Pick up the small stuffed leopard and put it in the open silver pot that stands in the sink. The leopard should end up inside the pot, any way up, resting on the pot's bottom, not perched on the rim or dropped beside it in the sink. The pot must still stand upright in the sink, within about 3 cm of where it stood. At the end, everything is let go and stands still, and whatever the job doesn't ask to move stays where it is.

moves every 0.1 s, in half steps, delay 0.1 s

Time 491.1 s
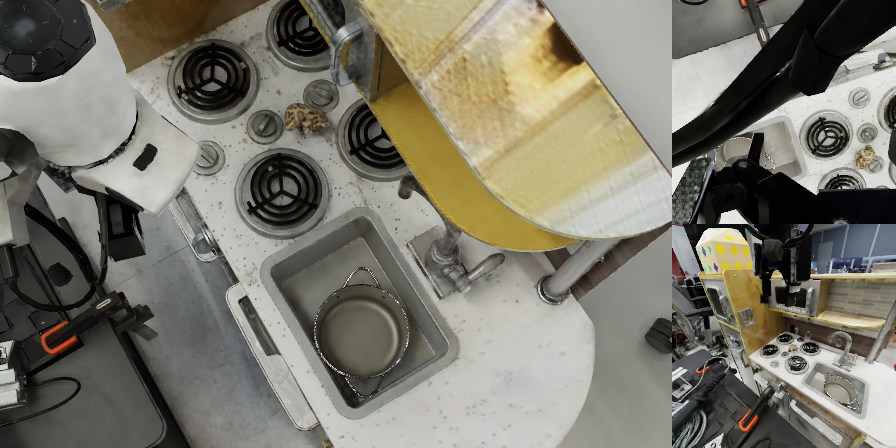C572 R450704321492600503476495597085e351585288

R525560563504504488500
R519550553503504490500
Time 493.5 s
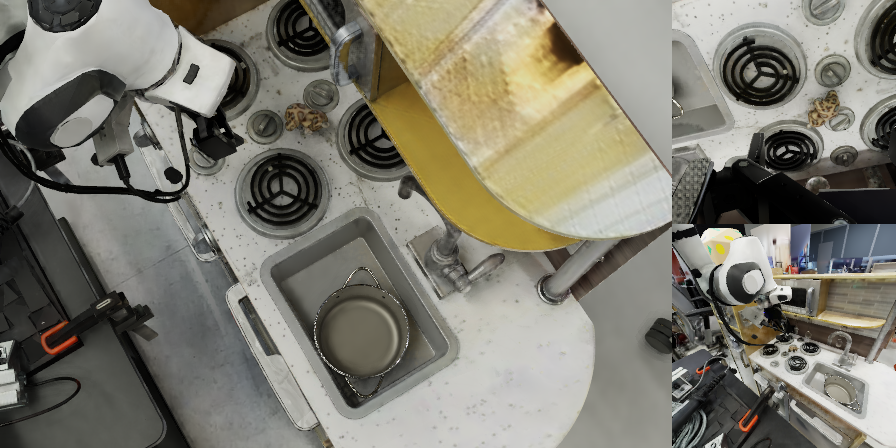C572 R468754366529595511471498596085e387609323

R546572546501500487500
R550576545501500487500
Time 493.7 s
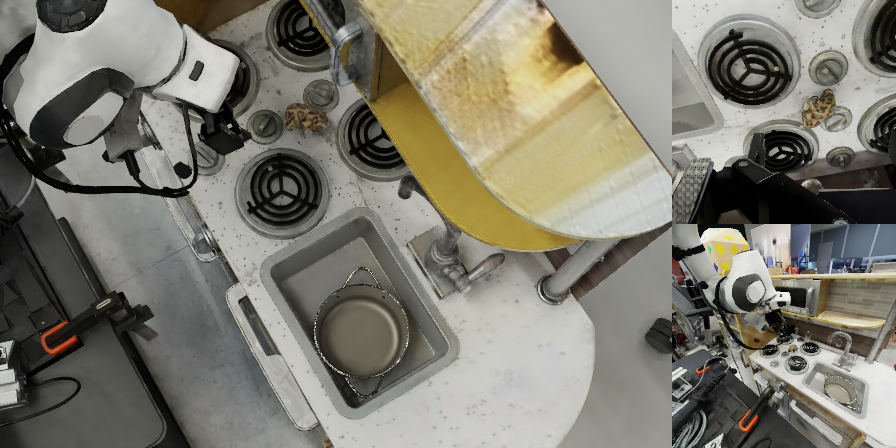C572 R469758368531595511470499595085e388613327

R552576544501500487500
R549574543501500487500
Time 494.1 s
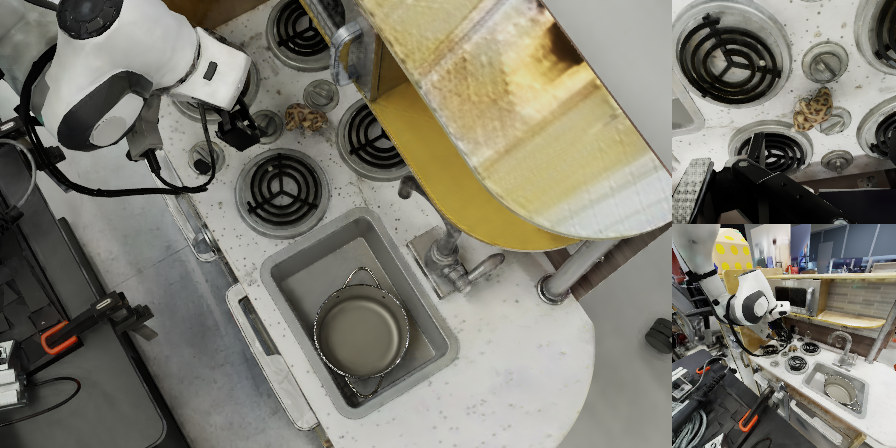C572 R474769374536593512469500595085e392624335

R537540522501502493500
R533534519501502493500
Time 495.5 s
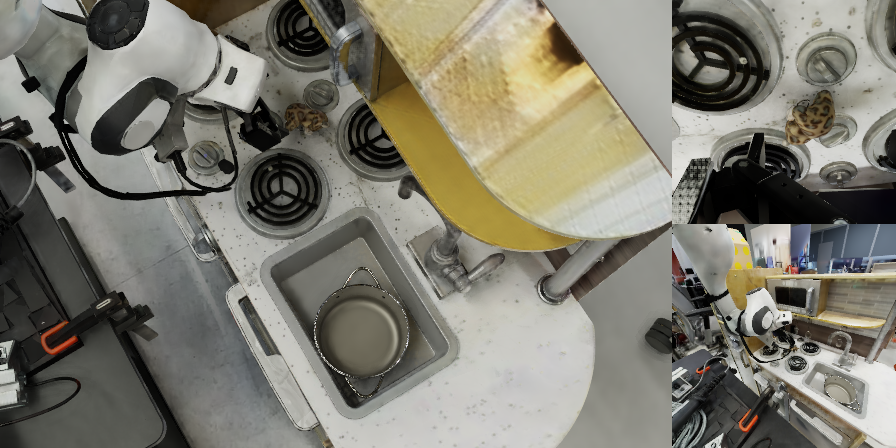C572 R480780379539591512468501595085e396638341

R511502500
R508504499
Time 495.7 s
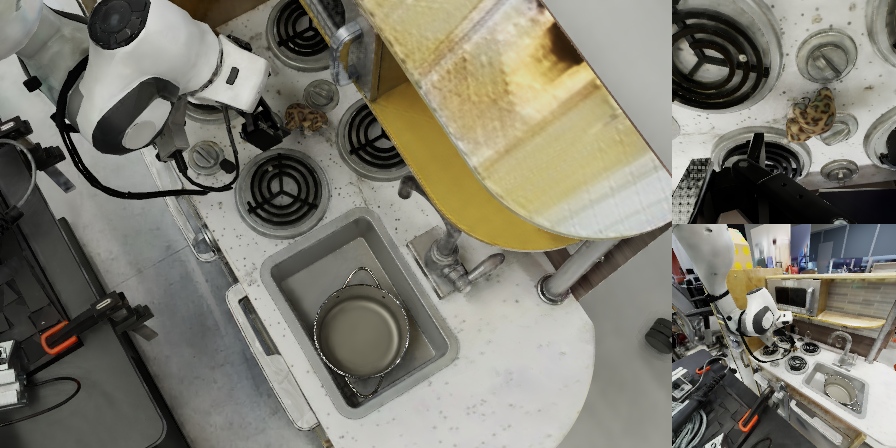C572 R481780379540591512469501595085e396638341

R504502500
hold
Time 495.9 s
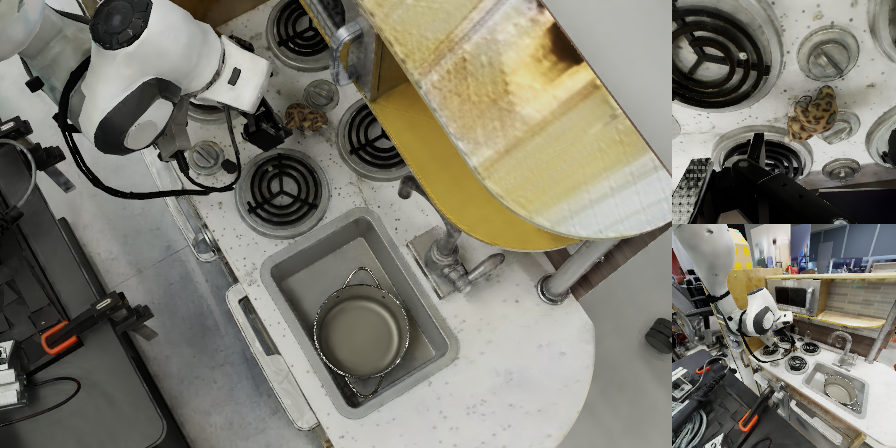C572 R481780379540591512470501595085e396638341

hold
hold
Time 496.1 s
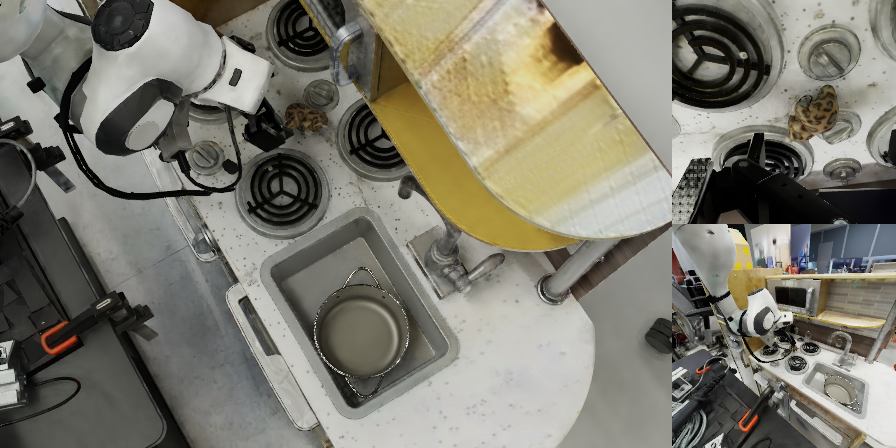C572 R482781379540591512470501595085e396639341

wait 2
R513522501
R527542502
R527544504
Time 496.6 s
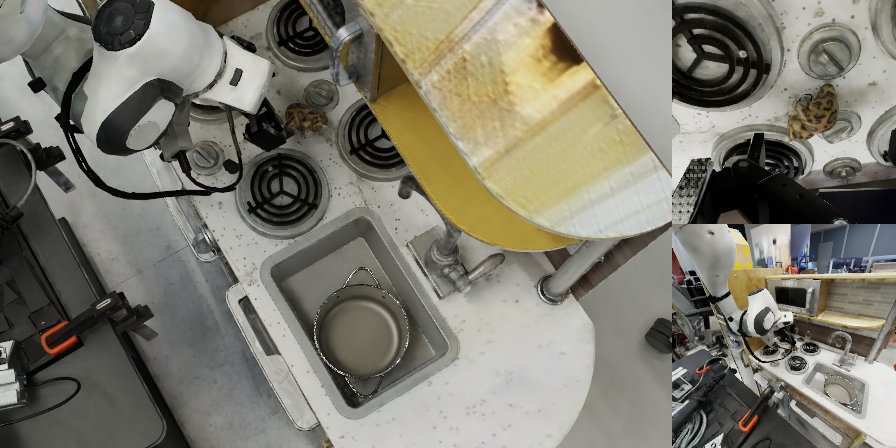C572 R482781379540591512470501595085e397640341

R528552506
R524552512
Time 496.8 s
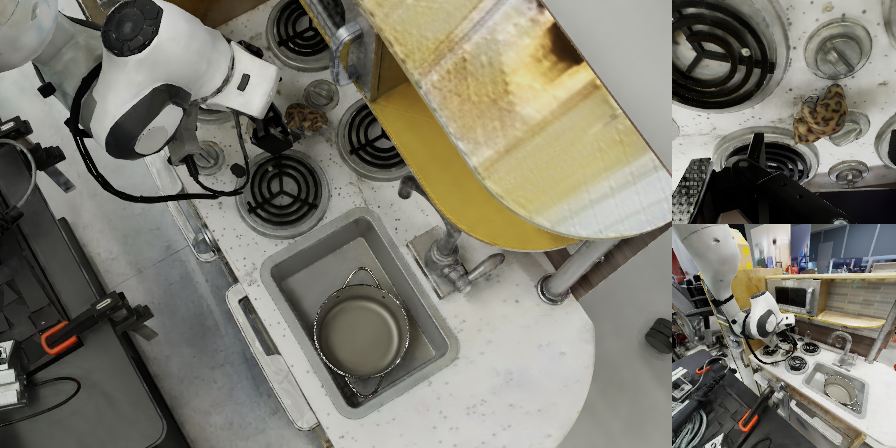C572 R485784378541591512470501596085e398643341

R523548515
R519542514
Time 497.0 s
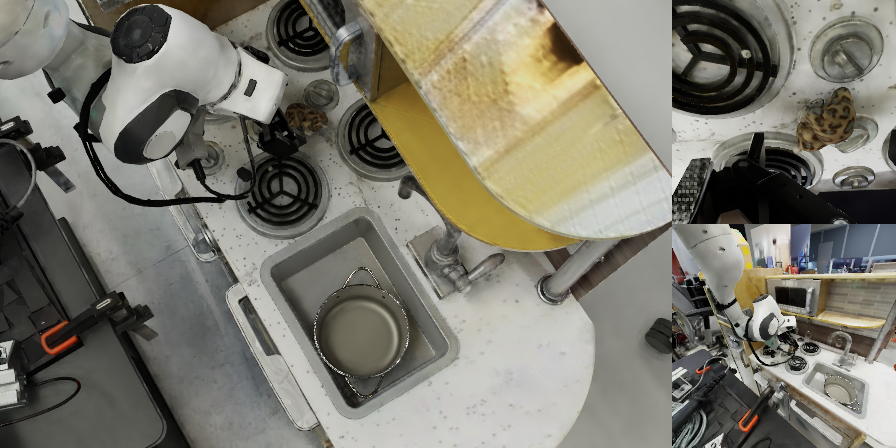C572 R486787379541590512470501596085e399646341

R516536513
R510526509
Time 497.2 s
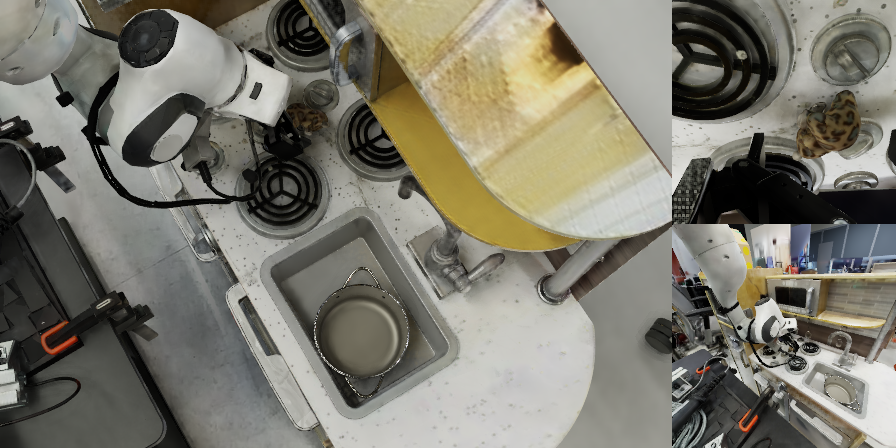C572 R488790379541590512470501595085e400649341

R507522508
R507520508
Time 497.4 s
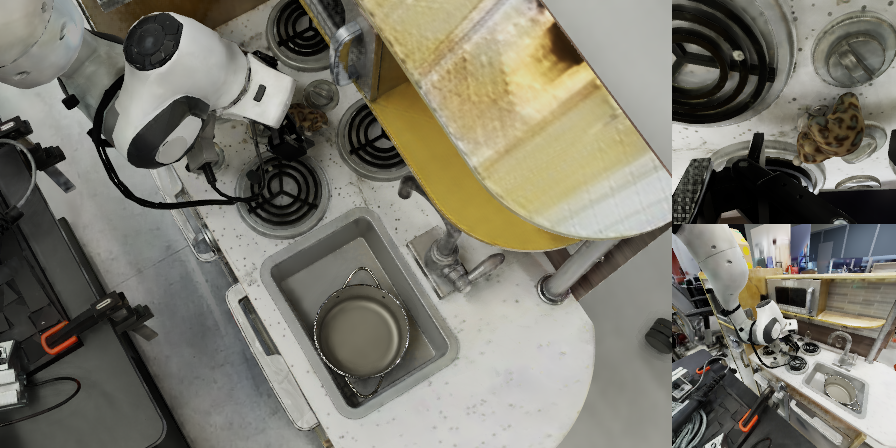C572 R488792380542590512470501595085e401651341

R506522509
R506524509
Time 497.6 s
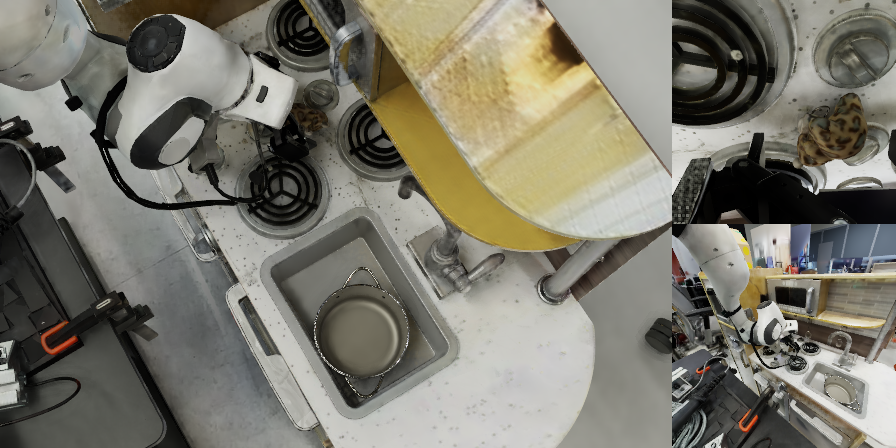C572 R489793380542590513470501595085e401653341

R505524507
R502518506497498503460
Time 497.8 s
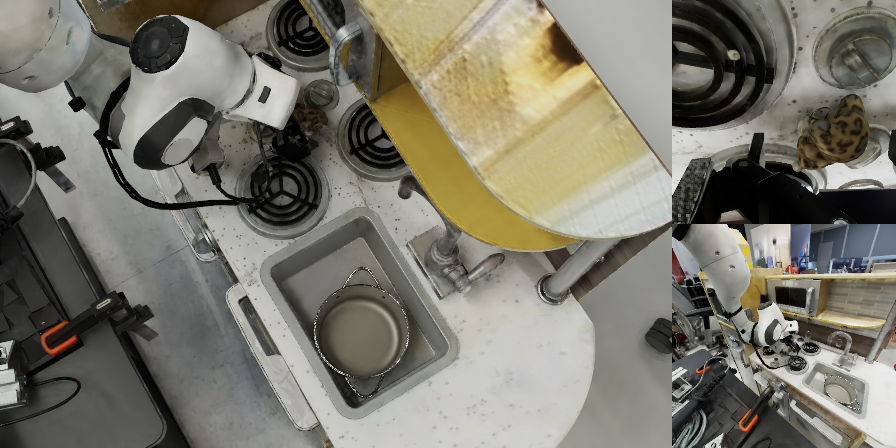C572 R490794380542590513470500595085e401654341

R500514504497498503460
R499508503497498503460
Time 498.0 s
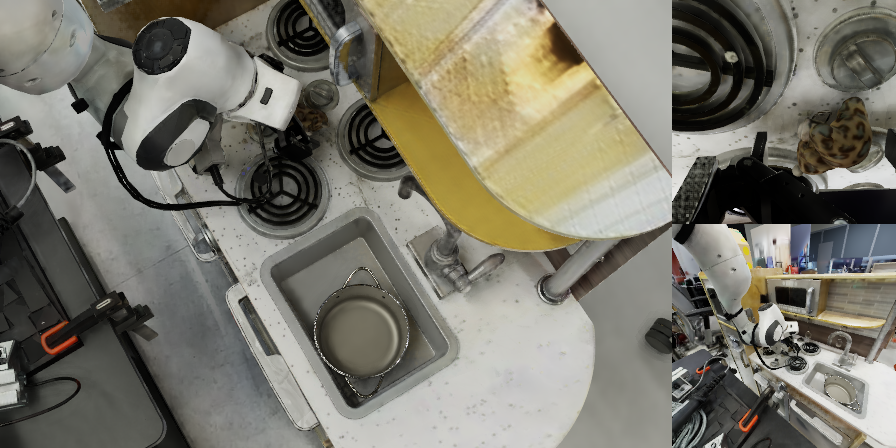C572 R490795380542590513470501595076e402655341

R499506503497500503460
R499504503497500503460
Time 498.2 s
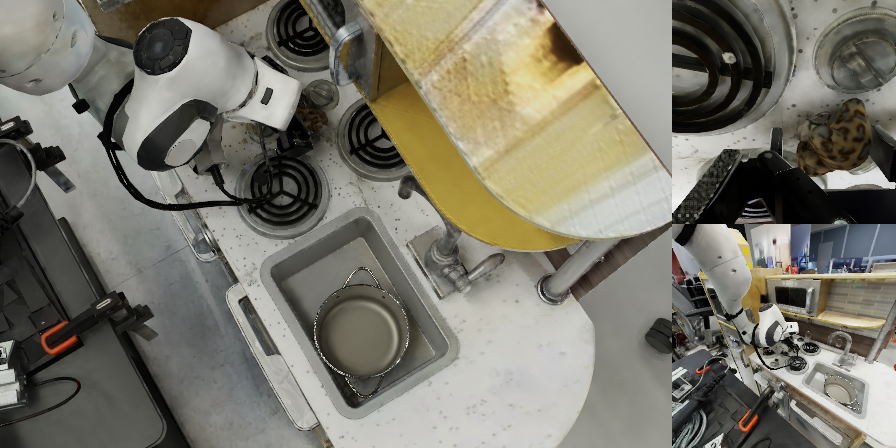C572 R490796381542590513470501595056e402656341

R496504501497500503460
R496504501499500503460
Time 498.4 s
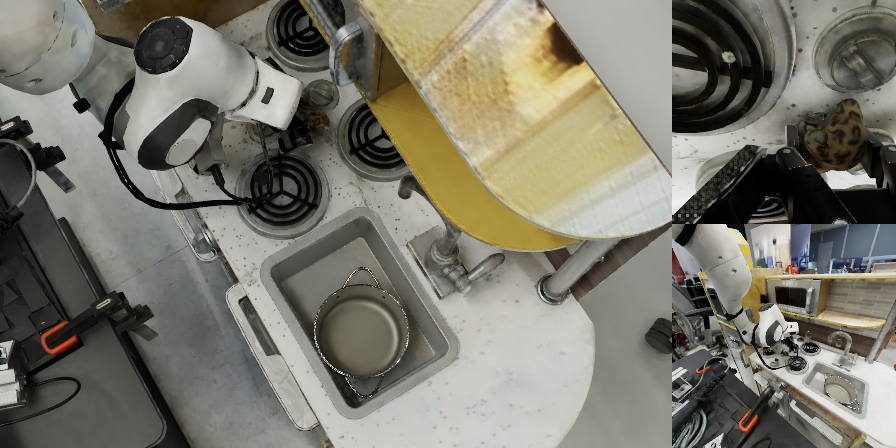C572 R491796381541590512470501595039e402656341

R496504501499498503463
R496502501499498503463
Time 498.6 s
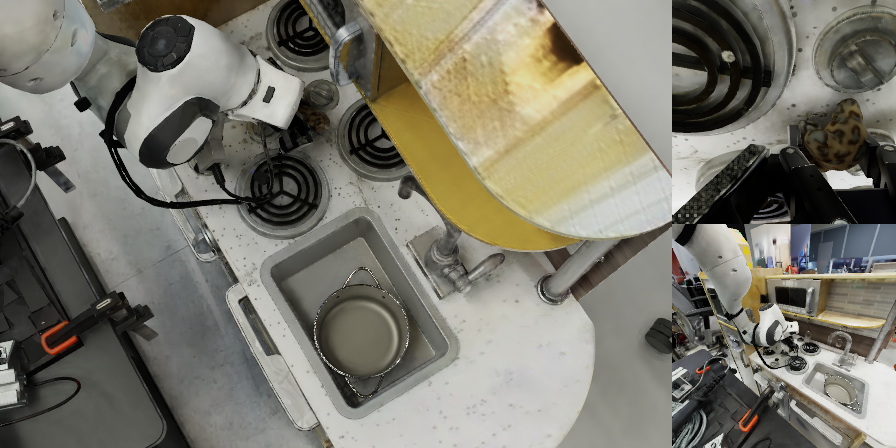C572 R490796381541590512470501595038e402656341

R498502501501498502463
hold
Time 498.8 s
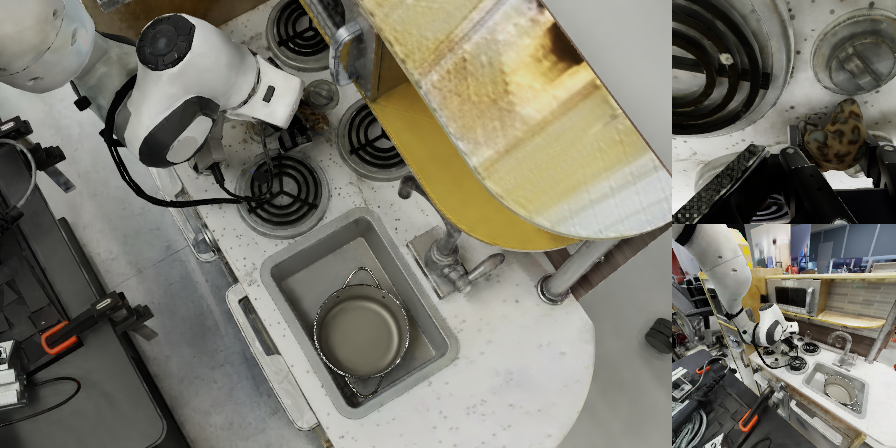C572 R490796381541591512470501595038e402656341

hold
hold
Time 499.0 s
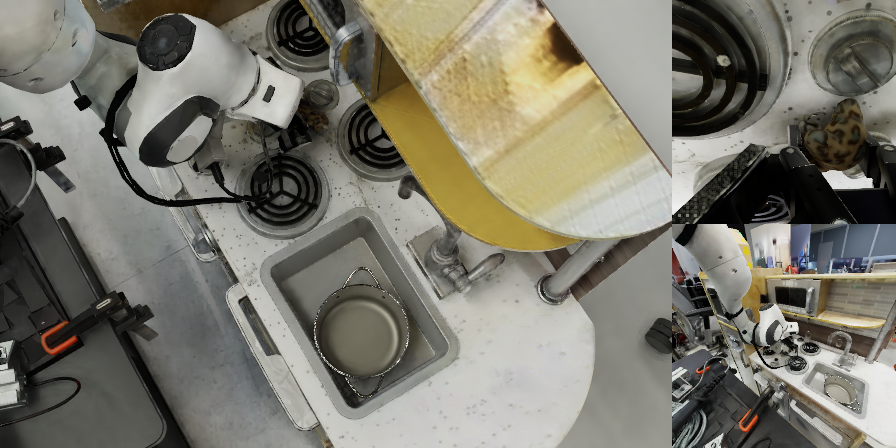C572 R490796381540591512470501596038e402656341

hold
hold
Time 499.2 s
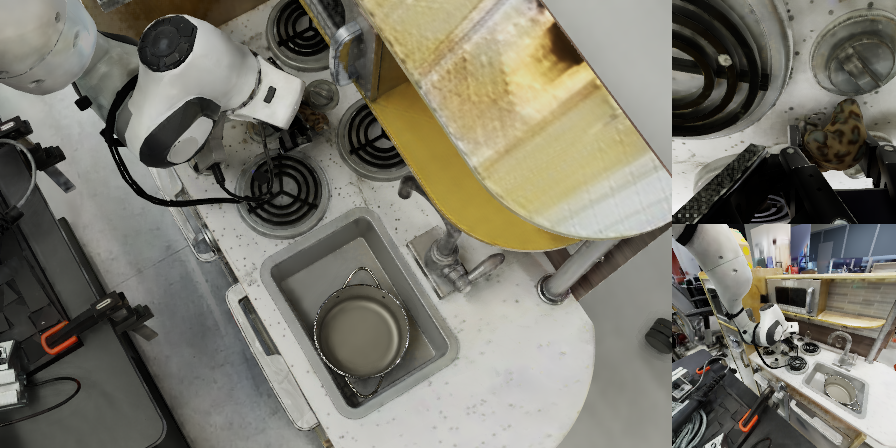C572 R490796381540591512470500595037e402656340

hold
hold
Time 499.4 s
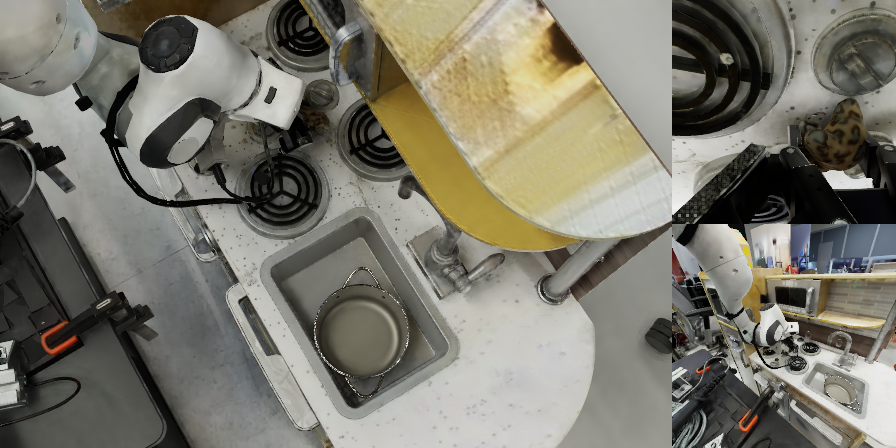C572 R490796381540591512470501595037e402656340

hold
R493478499
R490456496
R469432487
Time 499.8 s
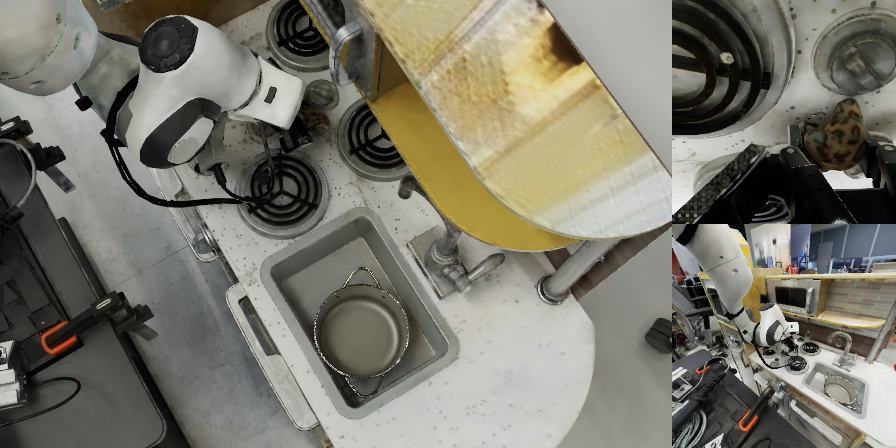C572 R490796381540591512469501595037e402656340

R447412474
R428410464
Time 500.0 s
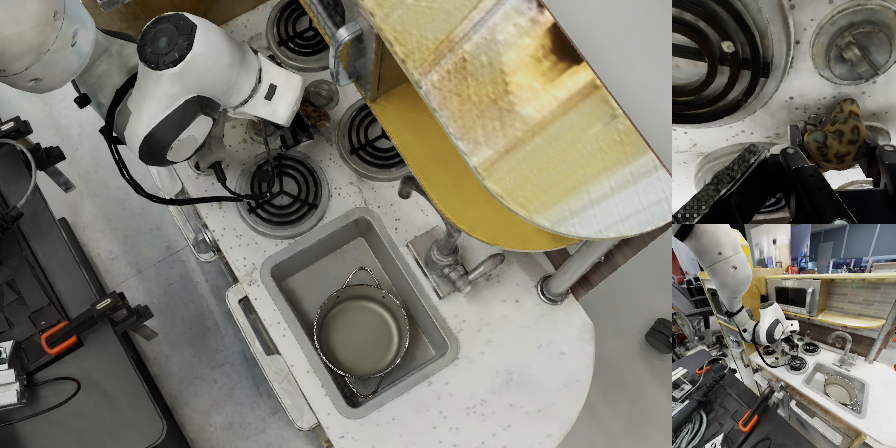C572 R490793381541590513469500595037e402653340

R415414459497502503490
R428436464
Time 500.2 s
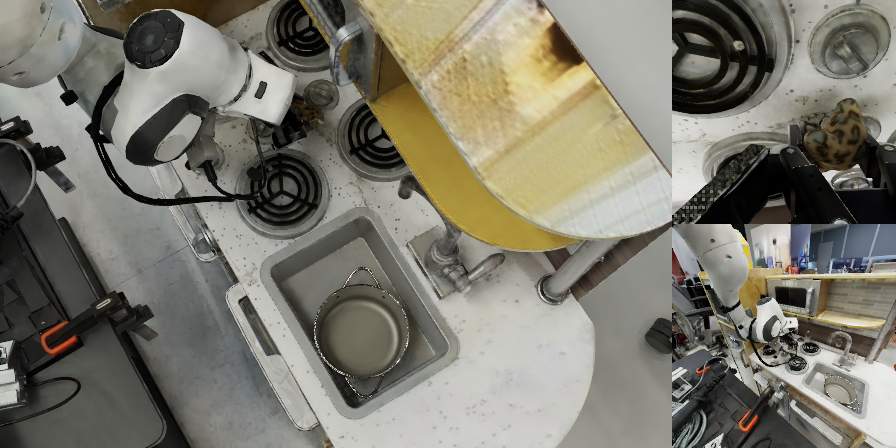C572 R487788380541590514469500595037e401647340

R447454470
R468468474
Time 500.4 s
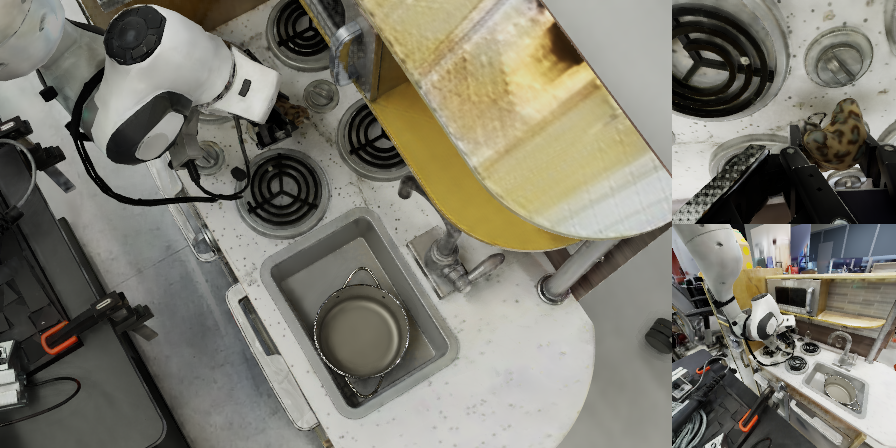C572 R483785378539591513469500595037e399642339

R481476480
R489480483
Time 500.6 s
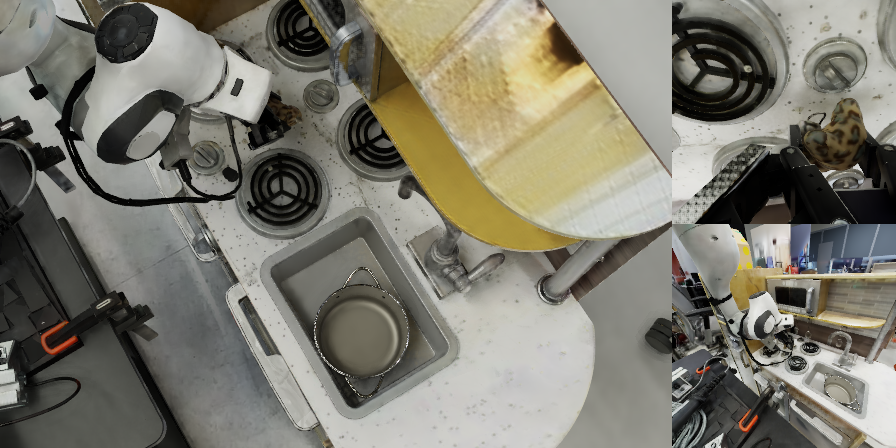C572 R481783377539591513469500595037e398640339

R491484488
R493488494
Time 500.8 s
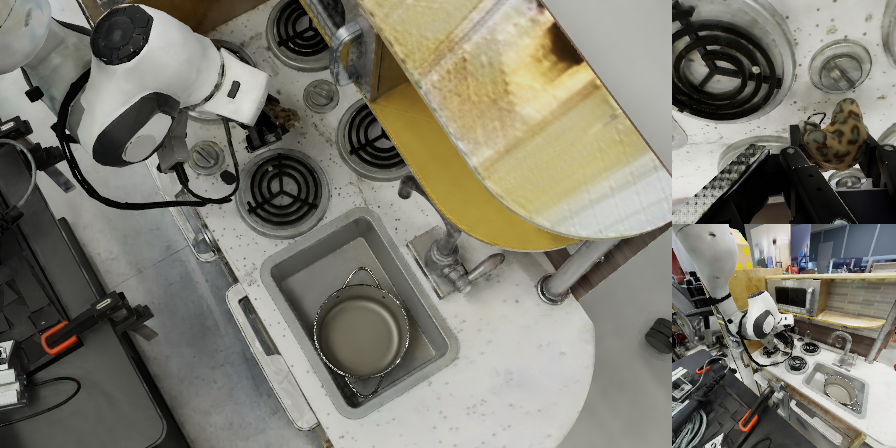C572 R480783376539591512469500595037e398639339

R495492498
hold
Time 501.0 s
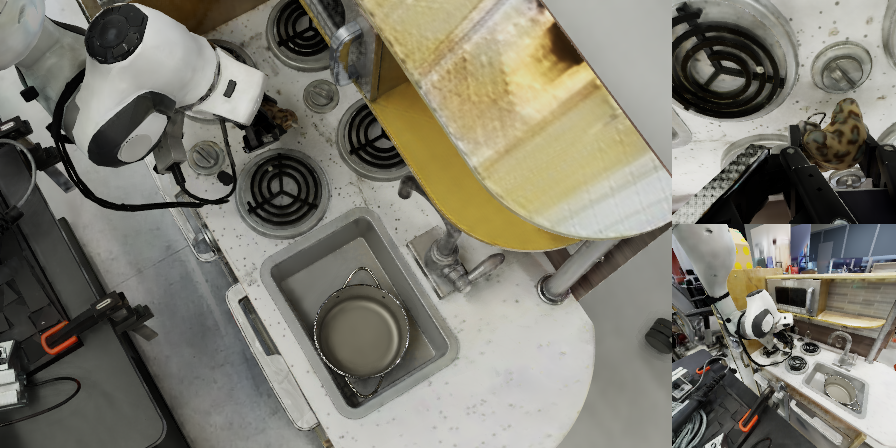C572 R480782375539591512469501595037e397638340

hold
R503504503
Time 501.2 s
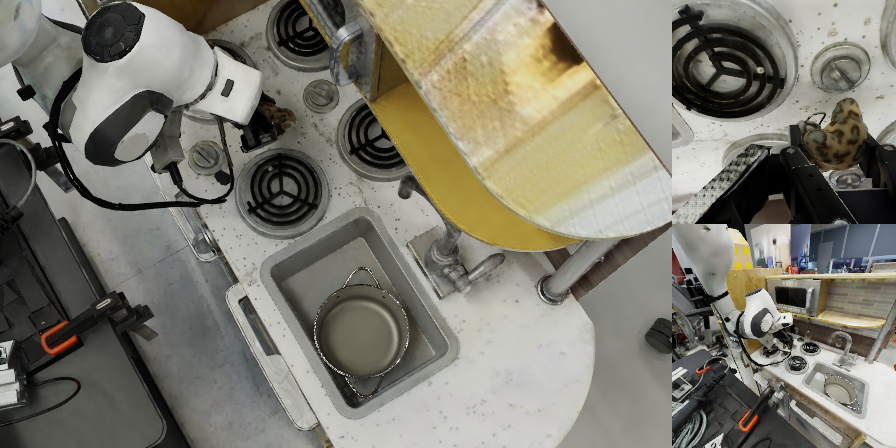C572 R479781375539591512469501595037e396637340

R503504503
R503504503
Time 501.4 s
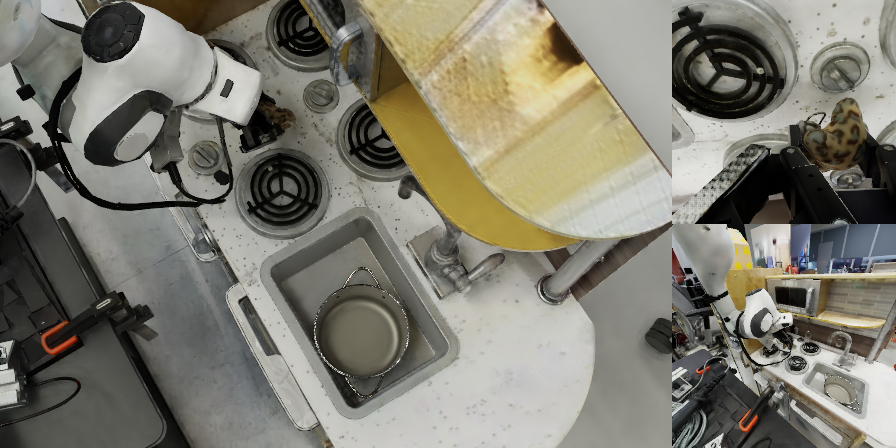C572 R479781375539591512470501595037e396637340

R503504503
R503504503
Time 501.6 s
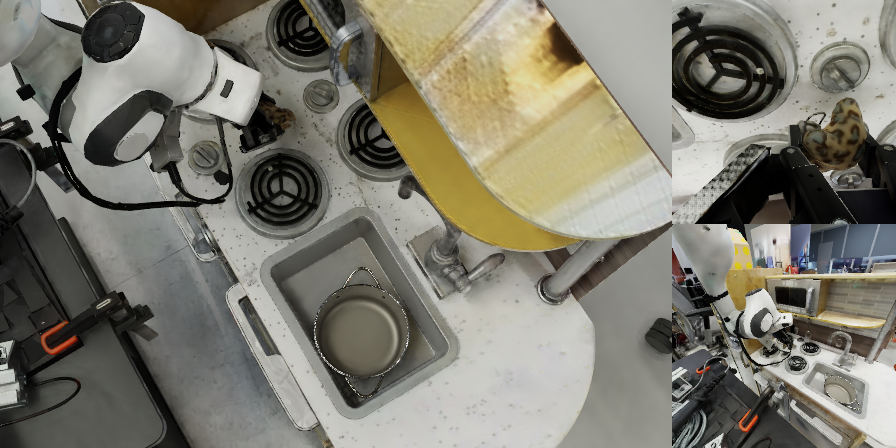C572 R479781375539591512470501595037e396637340

R503504503
R503504503
R503504503
R513504480499502503490
R523506456500502504490
R534506428499504509490
R540508411499506513490
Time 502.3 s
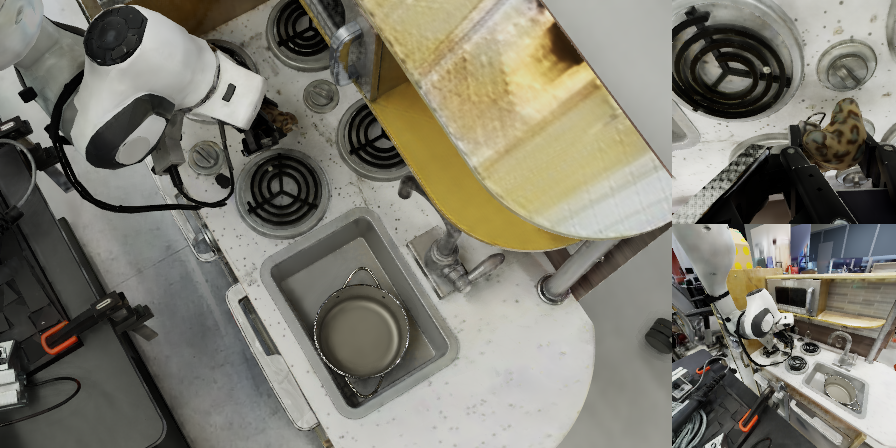C572 R481781372539591511472501596037e397637339

R539506409498504516490
R540500411496502517490
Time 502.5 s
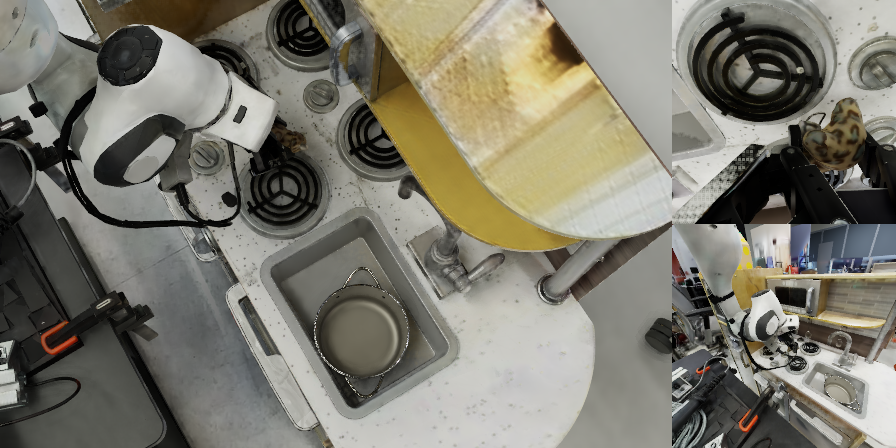C572 R483782365538592509476500597037e401637334

R538494416497500519490
R536492419497500519490
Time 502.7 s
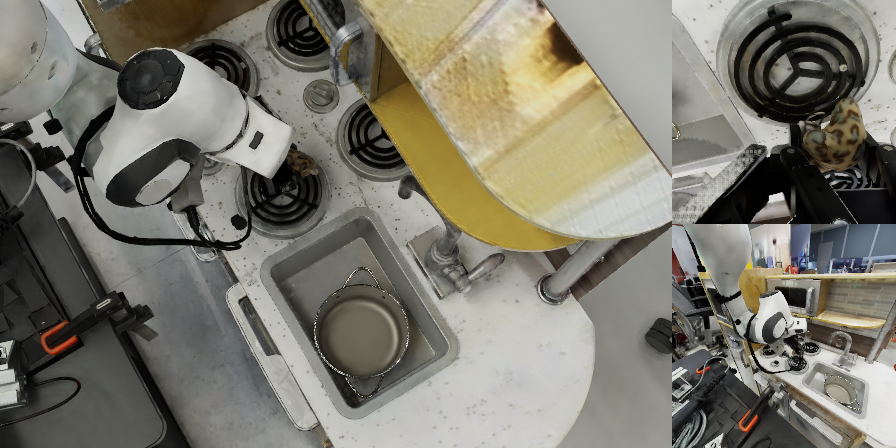C572 R487783357535593508478500598037e405637329

R536492419497502520490
R536492417497502520490
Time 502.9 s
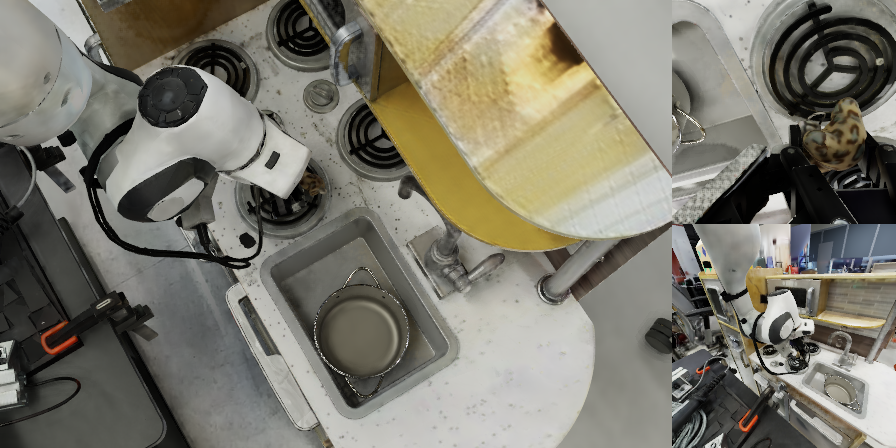C572 R490783351531595506481500598037e408636323

R536492417498502522490
R538492416498502522490
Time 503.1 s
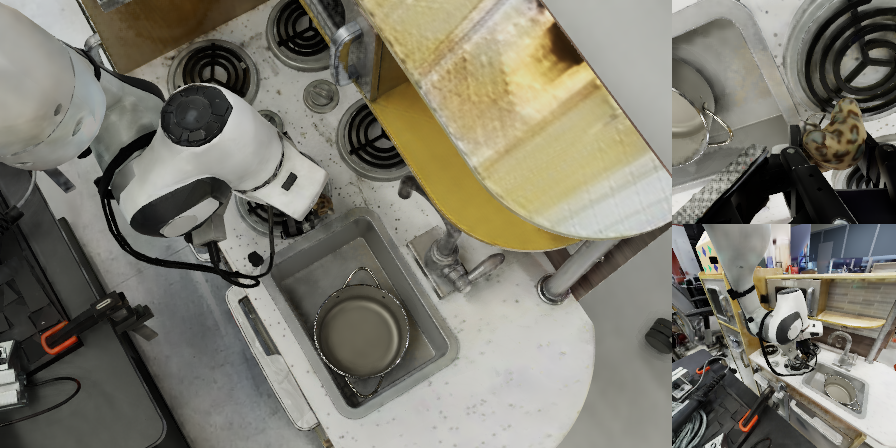C572 R492784344527596505483500599037e410635318

R539492415497502520490
R539494415497502520490
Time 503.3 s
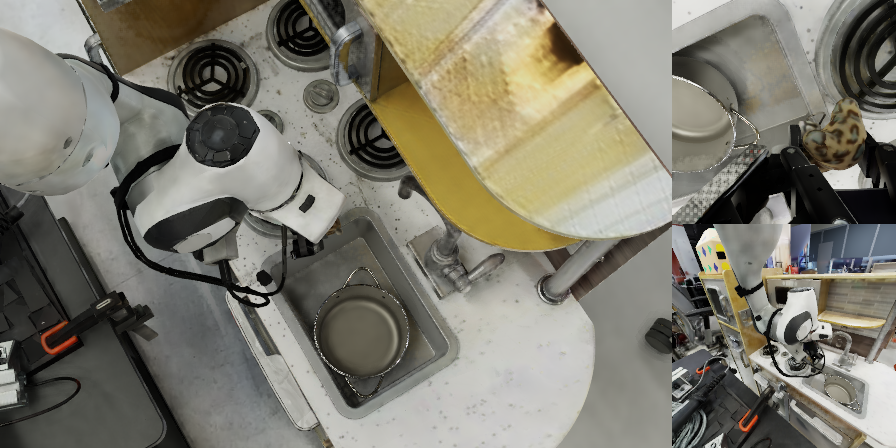C572 R495784337522597504486499599037e412635312

R540496417497502520490
R540500417497502520490
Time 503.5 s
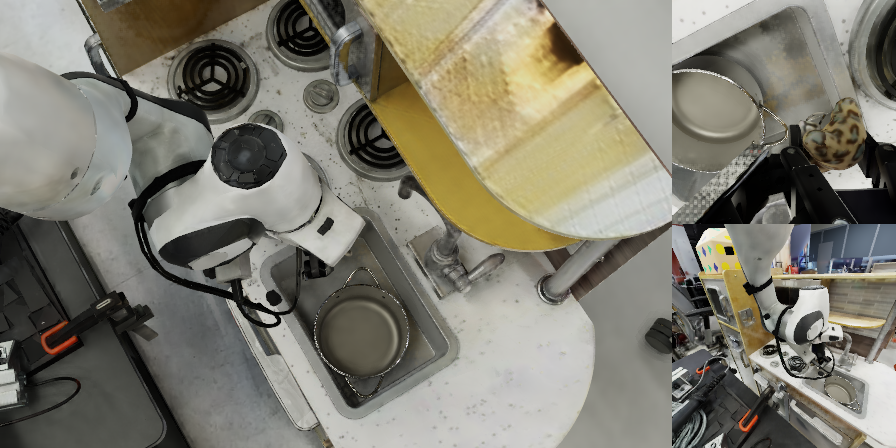C572 R498783330518598502489500599037e414635307

R542502416499502520490
R543518418501502519490
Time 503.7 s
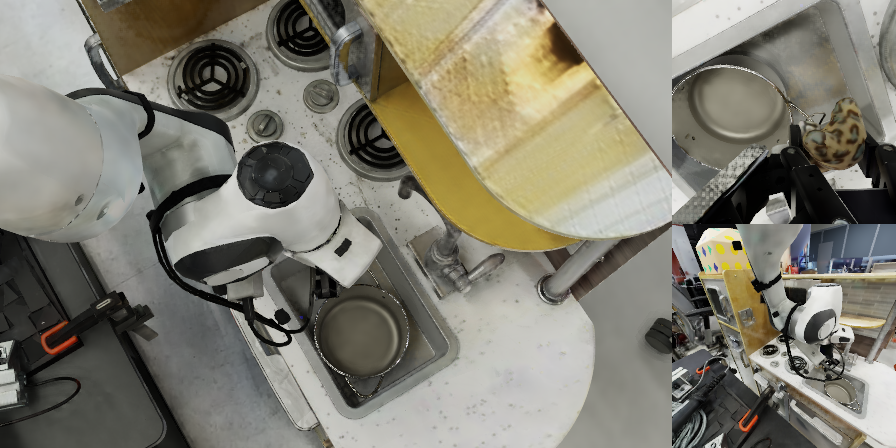C572 R500783323514599501491501600037e415636303

R542532421501502519490
R543544425500502517490
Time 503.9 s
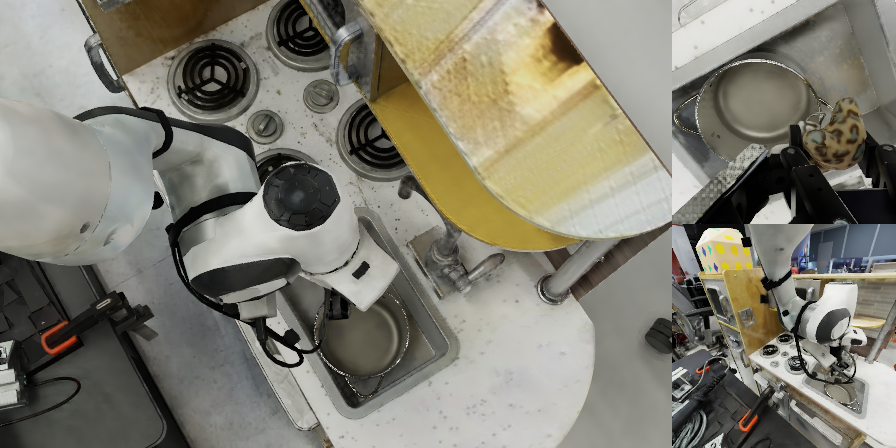C572 R503783317509600500493501600037e416637300

R538566439501502514490
R534580456503500512490
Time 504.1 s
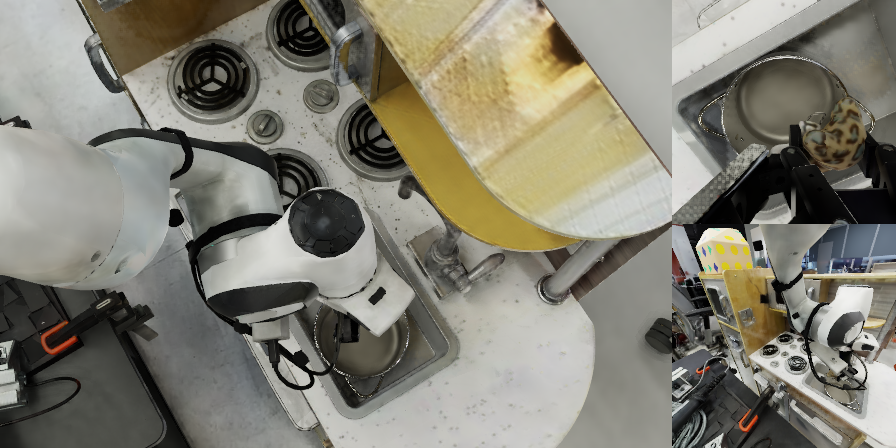C572 R504784312506600499495502600037e417639297

R530586468503500512490
R523568482504498509490
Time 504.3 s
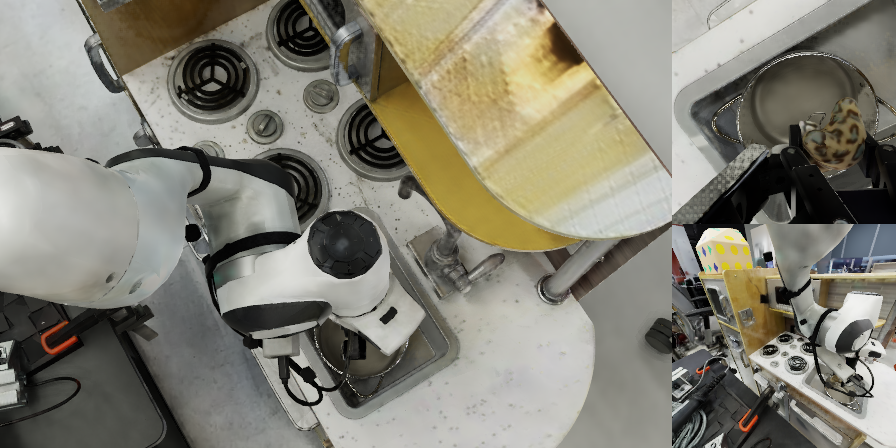C572 R506790306503600498497502600037e419646295

R520560492504496505490
R518552497503496503490
